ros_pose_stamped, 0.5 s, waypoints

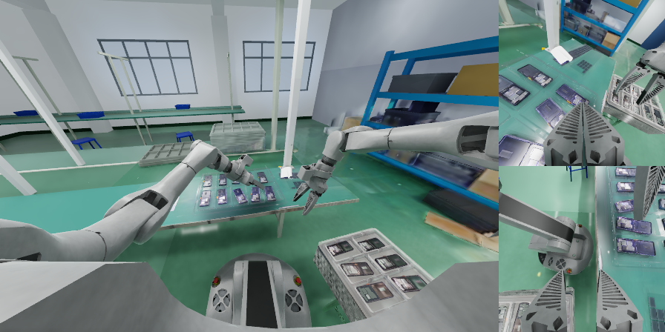R 260 -208 69, -7 33 -94, 98 22 0, 81. L 372 -35 93, 25 -67 -69, -75 -59 30, 0. Base. Camera -237 22 586, 86 2 -51, 1 -100 -2
right_pose: {position: {x: 0.2598, y: -0.2077, z: 0.0693}, orientation: {x: -0.617, y: -0.768, z: -0.109, w: 0.136}}
right_gripper: {position: 0.0805}
left_pose: {position: {x: 0.3717, y: -0.0354, z: 0.0931}, orientation: {x: 0.850, y: -0.353, z: 0.267, w: 0.286}}
left_gripper: {position: 0.0000}
base: {forward: 0.0000, left: 0.0000, turn_left: 0.000}

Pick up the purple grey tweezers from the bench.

right_pose: {position: {x: 0.2600, y: -0.2077, z: 0.0695}, orientation: {x: -0.617, y: -0.768, z: -0.109, w: 0.136}}
right_gripper: {position: 0.0803}
left_pose: {position: {x: 0.3717, y: -0.0353, z: 0.0929}, orientation: {x: 0.850, y: -0.353, z: 0.267, w: 0.285}}
base: {forward: 0.0227, left: 0.0114, turn_left: -0.006}
